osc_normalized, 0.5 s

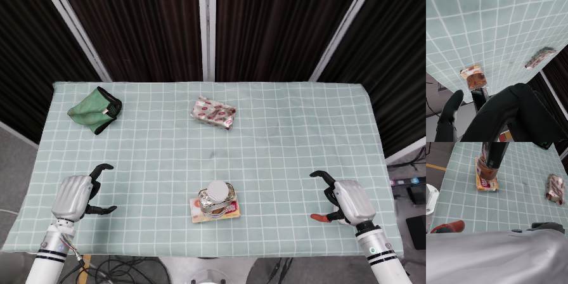R 361 -278 163, 16 76 -63, 96 3 28, 97, tips -19 76 136, -25 158 143, -26 82 86, -46 82 82, -62 81 71. L 365 273 176, 31 -68 -66, 94 11 33, 96, tips 11 76 138, 21 157 146, 27 81 88, 40 86 67, 56 85 55. Camera 195 -2 911, 39 1 -92, 2 -100 0

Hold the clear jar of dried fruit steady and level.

[0.040, 0.336, -0.246, 0.062, 0.169, 0.130, -1.00, 0.000, 0.000, 0.000, 0.000, 0.000, 0.000, 0.000, 0.000, 0.000, 0.000, 0.000, 0.000, 0.000, 0.000, 0.000, 0.025, -0.410, -0.188, -0.229, 0.182, -0.178, -1.00, 0.000, 0.000, 0.000, 0.000, 0.000, 0.000, 0.000, 0.000, 0.000, 0.000, 0.000, 0.000, 0.000, 0.000, 0.000]
